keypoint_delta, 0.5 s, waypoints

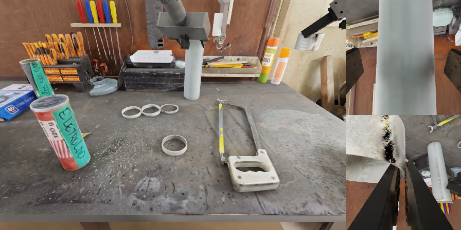R 427 49 579, -43 70 56, -79 1 -62, 4. L 76 96 682, 33 50 80, -92 0 38, 78. Base. Head 0 32. Camera 342, 0 53 85, 100 0 0

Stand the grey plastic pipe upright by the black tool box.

R500500500497500497504500503 L484589370505554464499546451 E500499
